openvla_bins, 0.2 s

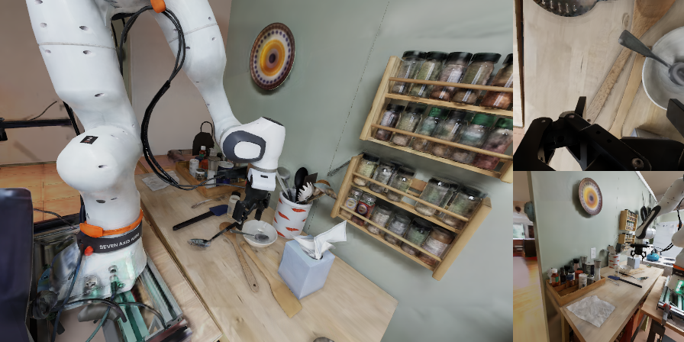R -27 176 690, -22 91 35, 63 -14 76, 87. Camera 568, 20 -91 -37

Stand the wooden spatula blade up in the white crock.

134 148 128 126 148 134 253
